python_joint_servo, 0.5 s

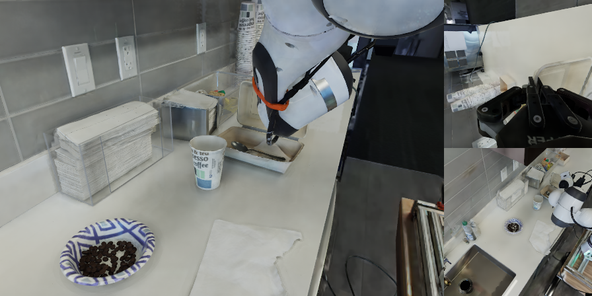R joints 51 57 -70 -148 43 187 -45, 406 -391 187, 9 -84 -53, 2 53 -85, 7. Camera 237 459 435, 39 -80 -46, -89 -45 2
arm.servo_j([0.892, 0.995, -1.220, -2.578, 0.746, 3.271, -0.779])
arm.gripper.move(0.007)

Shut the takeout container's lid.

arm.servo_j([0.902, 1.041, -1.207, -2.569, 0.760, 3.288, -0.746])
arm.gripper.move(0.000)
